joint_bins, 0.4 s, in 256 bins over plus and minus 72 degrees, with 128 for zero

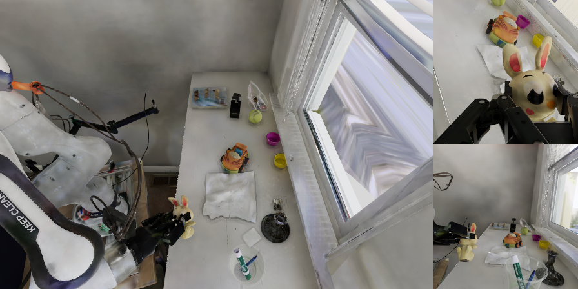R joints -45 -27 -33 -160 57 104 14, 286 -215 113, 83 46 -33, 56 -65 51, 49. Camera 311 -471 720, 19 60 -77, 95 -31 0

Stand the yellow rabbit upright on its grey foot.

123 114 136 112 147 143 136 25
